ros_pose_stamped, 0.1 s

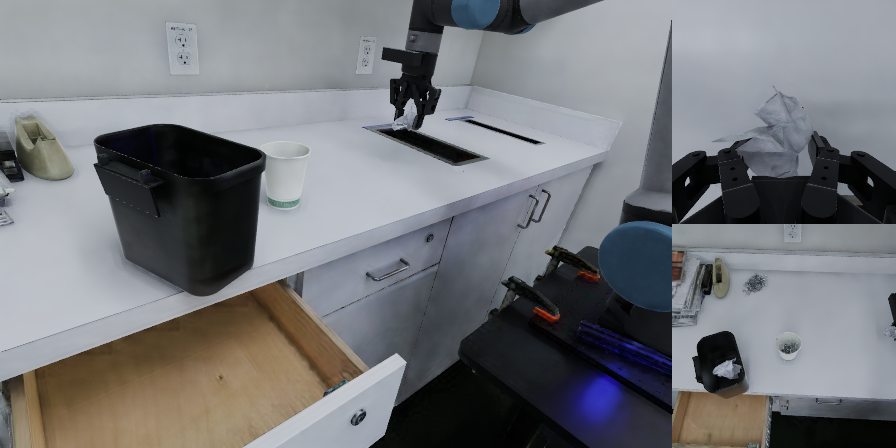R 597 -10 112, -1 1 -100, 100 -2 -1, 47. Camera 30 754 329, 62 -61 -49, -66 -75 11
pose: {position: {x: 0.5967, y: -0.0100, z: 0.1115}, orientation: {x: -0.715, y: -0.699, z: 0.003, w: 0.007}}
gripper: {position: 0.0466}

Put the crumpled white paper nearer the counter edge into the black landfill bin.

pose: {position: {x: 0.5875, y: 0.0394, z: 0.1467}, orientation: {x: -0.688, y: -0.726, z: 0.000, w: 0.001}}
gripper: {position: 0.0064}
